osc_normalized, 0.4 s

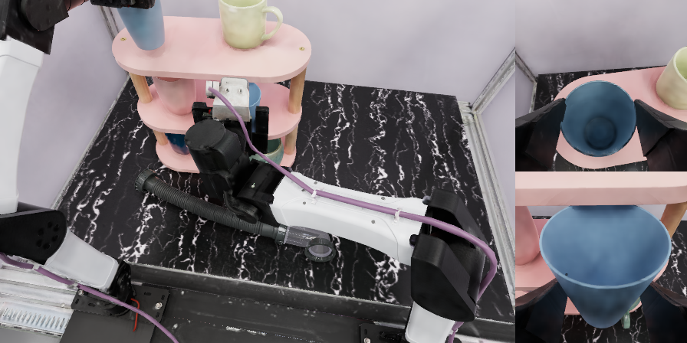R 314 94 289, 100 6 -8, 6 -100 1, 75. L 399 274 497, 98 -9 -20, -9 -100 1, 75. Camera -121 -14 767, 55 9 -83, 16 -99 0

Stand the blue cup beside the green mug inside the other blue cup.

[-0.046, -0.199, -0.125, -0.009, -0.002, 0.047, -0.43, 0.000, 0.000, 0.000, 0.000, 0.000, 0.000, -0.36]
